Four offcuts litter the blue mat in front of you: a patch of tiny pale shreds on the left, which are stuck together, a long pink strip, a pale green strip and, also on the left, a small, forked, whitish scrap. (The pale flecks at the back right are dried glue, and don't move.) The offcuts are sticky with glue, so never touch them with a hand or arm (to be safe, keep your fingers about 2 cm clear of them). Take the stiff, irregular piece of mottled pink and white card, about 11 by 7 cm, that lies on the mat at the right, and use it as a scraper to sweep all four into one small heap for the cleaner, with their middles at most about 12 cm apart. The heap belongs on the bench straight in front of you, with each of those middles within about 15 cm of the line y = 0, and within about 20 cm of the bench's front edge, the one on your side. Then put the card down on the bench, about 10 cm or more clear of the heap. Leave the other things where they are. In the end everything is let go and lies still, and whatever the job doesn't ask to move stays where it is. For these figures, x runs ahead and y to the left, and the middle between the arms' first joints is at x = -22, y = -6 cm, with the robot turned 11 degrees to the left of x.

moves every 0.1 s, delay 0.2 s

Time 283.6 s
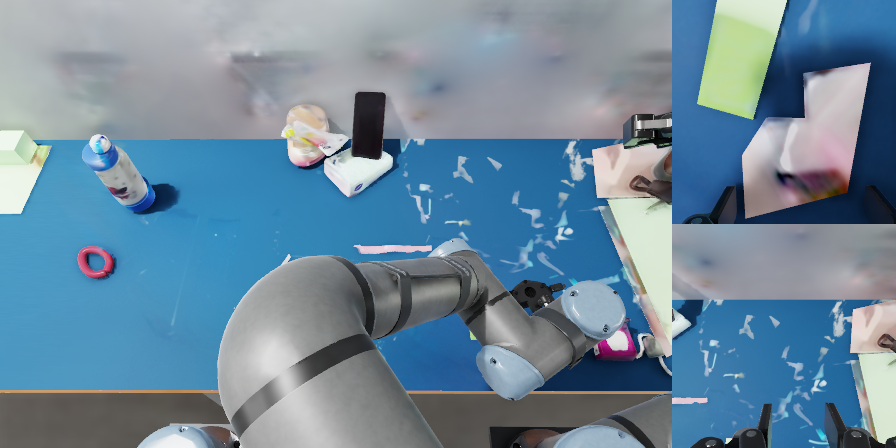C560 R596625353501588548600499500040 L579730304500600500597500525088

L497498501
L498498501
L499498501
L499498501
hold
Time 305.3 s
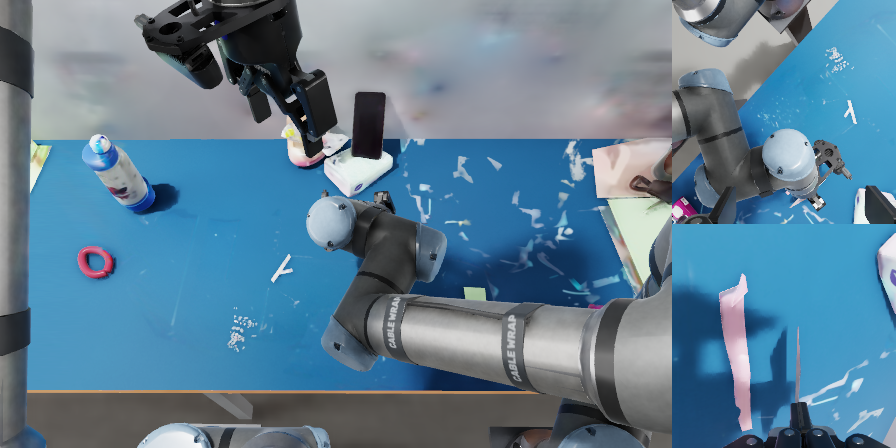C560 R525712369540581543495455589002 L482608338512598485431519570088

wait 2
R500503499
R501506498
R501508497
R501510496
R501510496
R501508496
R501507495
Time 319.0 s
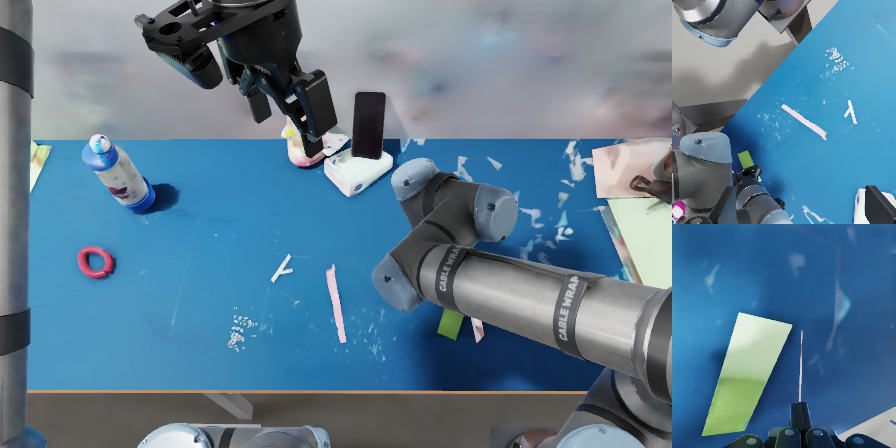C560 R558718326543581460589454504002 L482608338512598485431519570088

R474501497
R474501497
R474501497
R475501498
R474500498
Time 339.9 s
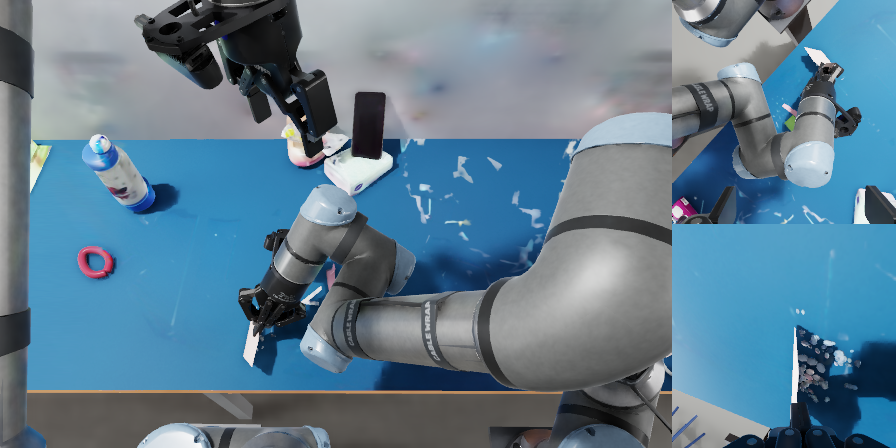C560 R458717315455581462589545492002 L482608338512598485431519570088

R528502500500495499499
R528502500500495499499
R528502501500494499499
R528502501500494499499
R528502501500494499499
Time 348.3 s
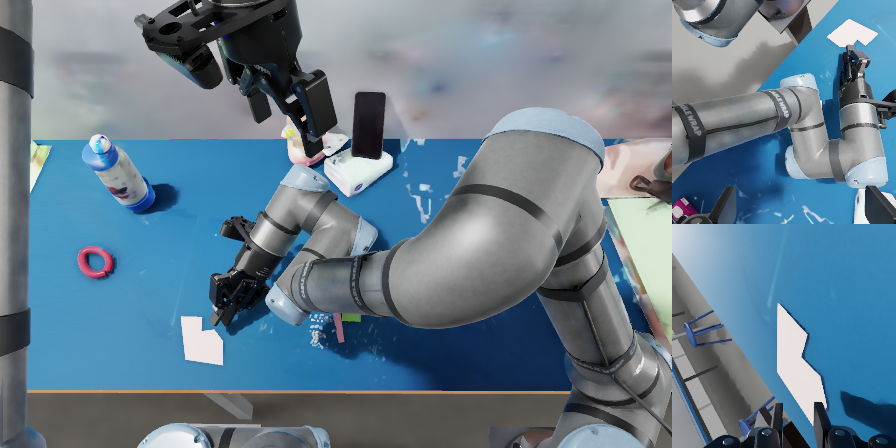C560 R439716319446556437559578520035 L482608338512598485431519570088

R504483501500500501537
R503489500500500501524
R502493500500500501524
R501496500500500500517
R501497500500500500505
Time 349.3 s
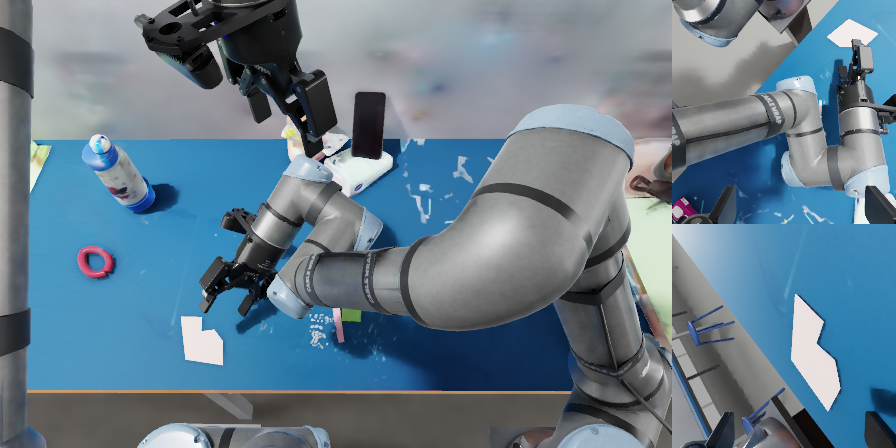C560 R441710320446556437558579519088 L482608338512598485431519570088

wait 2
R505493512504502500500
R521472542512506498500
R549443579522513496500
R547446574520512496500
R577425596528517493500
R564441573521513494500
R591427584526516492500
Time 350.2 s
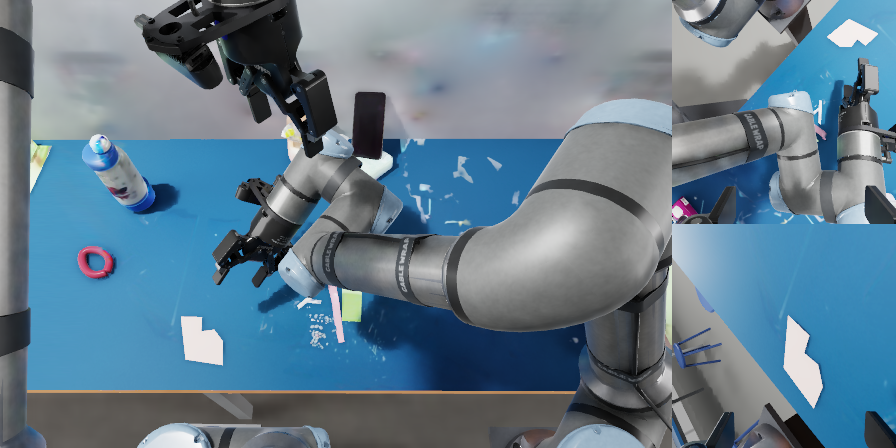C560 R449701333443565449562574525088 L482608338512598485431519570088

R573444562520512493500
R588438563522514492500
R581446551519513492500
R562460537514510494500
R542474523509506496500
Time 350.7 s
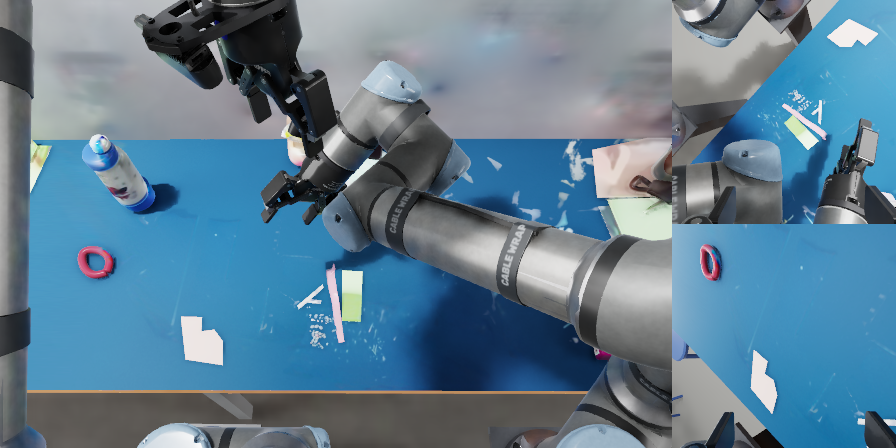C560 R473682355444578474572562531088 L482608338512598485431519570088

R524486512505503498500
R512493506
R506497503
R502499501
hold
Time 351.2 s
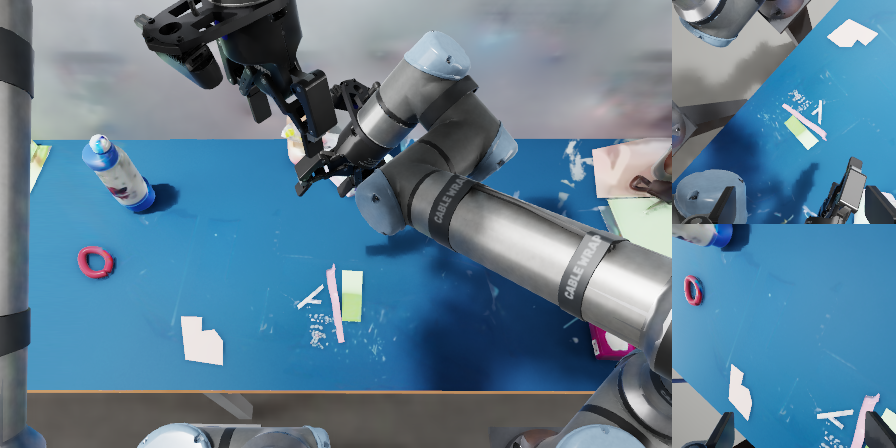C560 R486673362446583486577556532088 L482608338512598485431519570088

hold
hold
hold
hold
hold
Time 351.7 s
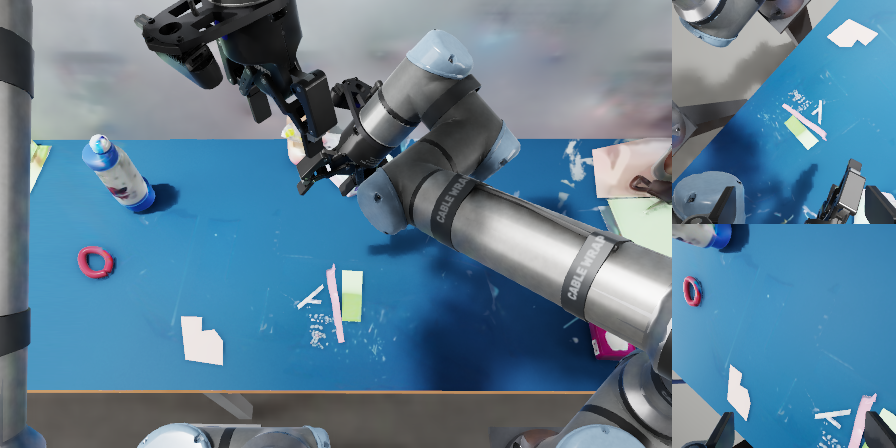C560 R486673362446583486577555532088 L482608338512598485431519570088

hold
hold
hold
hold
hold
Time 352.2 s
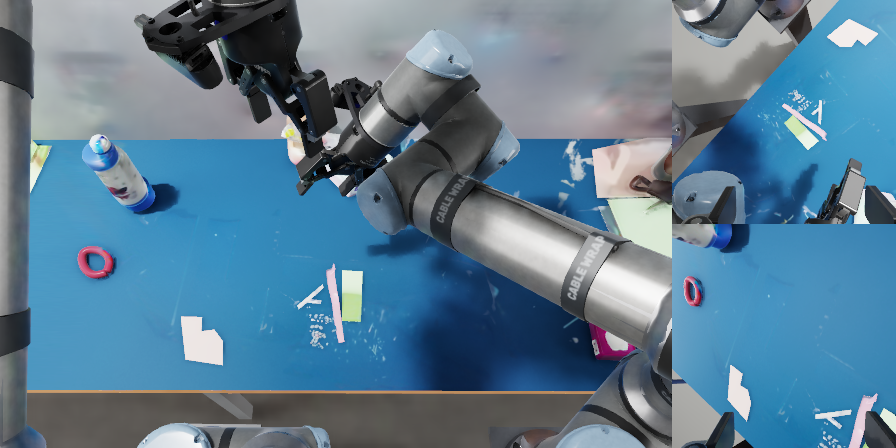C560 R486673362446583486577555532088 L482608338512598485431519570088

hold
hold
hold
hold
hold
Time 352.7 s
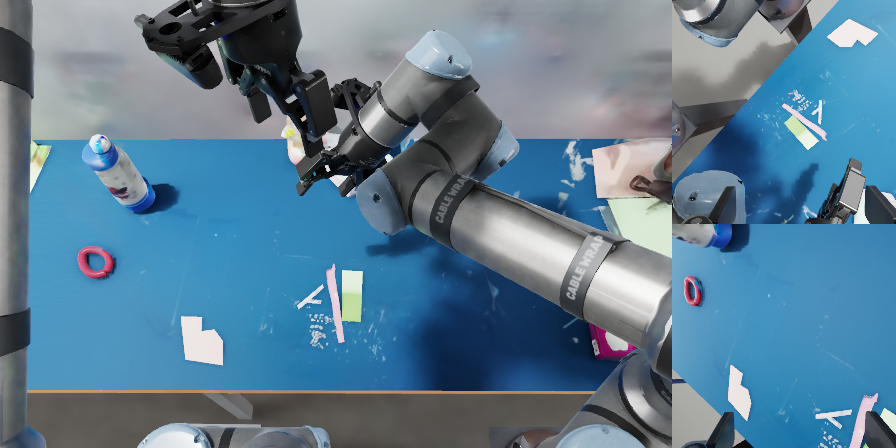C560 R486673362446583486577555532088 L482608338512598485431519570088

done
